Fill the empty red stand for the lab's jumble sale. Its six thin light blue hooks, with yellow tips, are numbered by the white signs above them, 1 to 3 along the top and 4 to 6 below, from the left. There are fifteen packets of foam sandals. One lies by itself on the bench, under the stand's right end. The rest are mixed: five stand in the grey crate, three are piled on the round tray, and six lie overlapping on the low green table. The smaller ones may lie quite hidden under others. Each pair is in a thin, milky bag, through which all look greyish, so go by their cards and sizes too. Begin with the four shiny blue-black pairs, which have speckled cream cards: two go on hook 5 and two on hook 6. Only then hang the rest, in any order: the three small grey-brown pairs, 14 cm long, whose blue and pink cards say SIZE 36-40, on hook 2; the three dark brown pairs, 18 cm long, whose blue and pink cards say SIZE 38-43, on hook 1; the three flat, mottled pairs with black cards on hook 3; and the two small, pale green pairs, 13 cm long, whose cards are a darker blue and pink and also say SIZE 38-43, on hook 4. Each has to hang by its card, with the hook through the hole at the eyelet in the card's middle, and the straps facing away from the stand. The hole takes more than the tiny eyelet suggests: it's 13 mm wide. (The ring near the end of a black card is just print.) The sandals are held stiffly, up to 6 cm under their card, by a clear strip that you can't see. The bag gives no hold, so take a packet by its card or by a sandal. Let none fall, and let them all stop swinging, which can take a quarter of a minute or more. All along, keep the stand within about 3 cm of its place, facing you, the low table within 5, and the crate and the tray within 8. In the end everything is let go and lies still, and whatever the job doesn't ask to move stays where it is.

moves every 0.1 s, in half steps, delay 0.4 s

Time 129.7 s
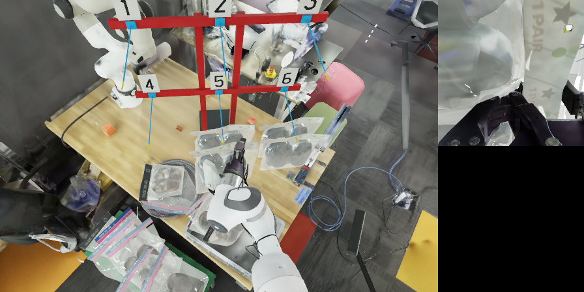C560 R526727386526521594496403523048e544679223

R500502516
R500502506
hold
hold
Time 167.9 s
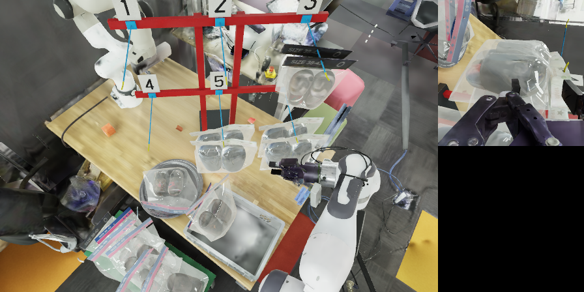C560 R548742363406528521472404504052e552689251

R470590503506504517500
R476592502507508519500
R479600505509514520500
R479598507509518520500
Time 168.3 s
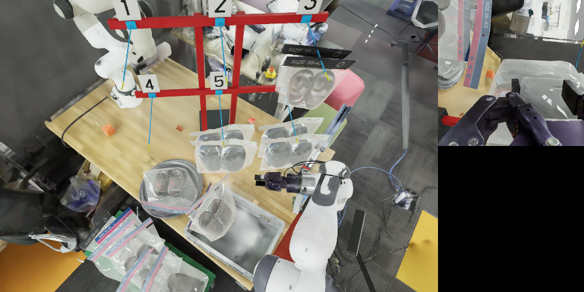C560 R539766362403518515482402499052e552696262

R478600512509524518500
R477600514510526516500e513546536
R462558520506516509500e505526519
R450514521503504503500
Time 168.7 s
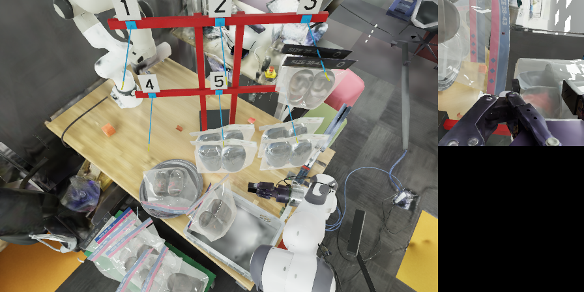C560 R534786363403503525496400495052e551705271

R466484519
R485494508
R505504497
R503500497
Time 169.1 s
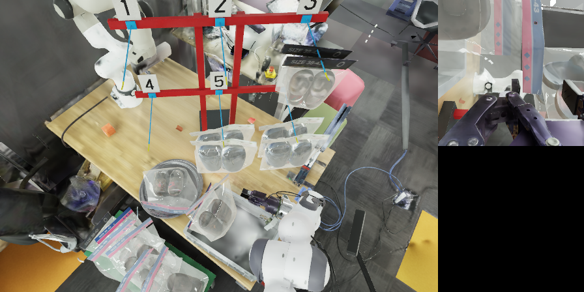C560 R528799365407494536503400491052e552711277

R496498501
R494500501
hold
hold
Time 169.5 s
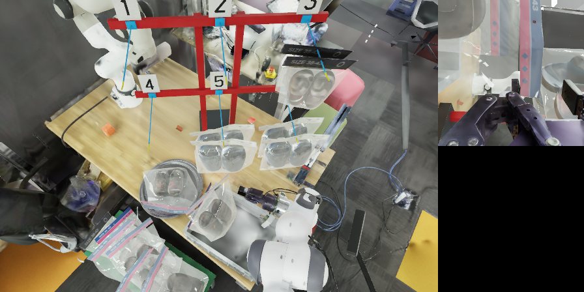C560 R527799366407495536502400491052e551710276

hold
R474498511498502500500
R448498521
R420496533498502499500
R412496536498504499500
R436496531
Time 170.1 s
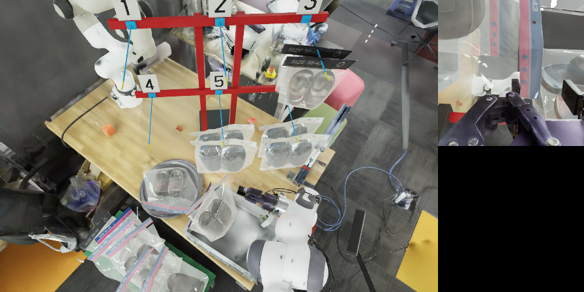C560 R525799367407494536503400491052e549710276

R455498519
R474498513
R476500512
R484502508
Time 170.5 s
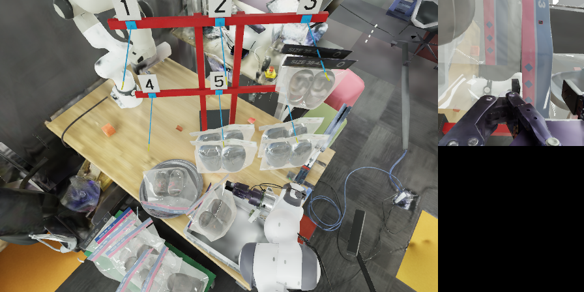C560 R508798373408496538502400492052e544709275

R495502505
R504500501
hold
hold
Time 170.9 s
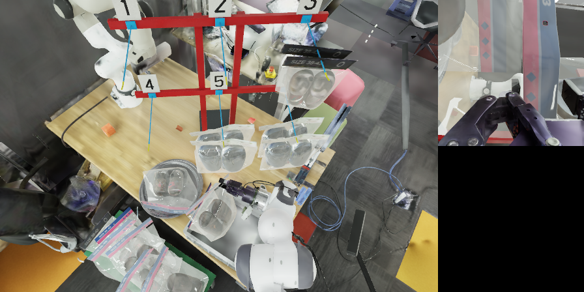C560 R503798376408496538502400492052e542709275

R500500498498498500460
R500502500498498500460
R500502500500500500460
R500500500500500500461
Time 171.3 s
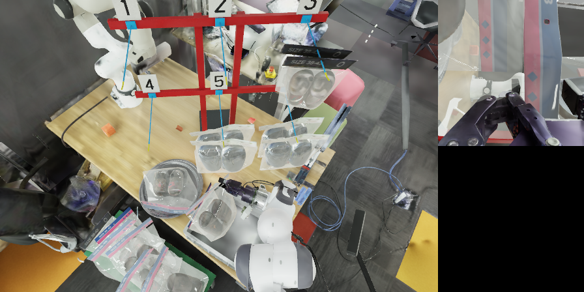C560 R504798376408495538502400493052e542709275

R500500500500500500461
R500500500500500500461
hold
hold
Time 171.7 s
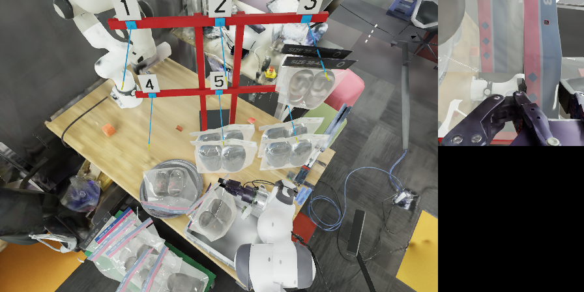C560 R504798376408496538502400493040e542709275

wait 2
R511494487
R522490474
R540480453
R547472443
R543442450
R533424459
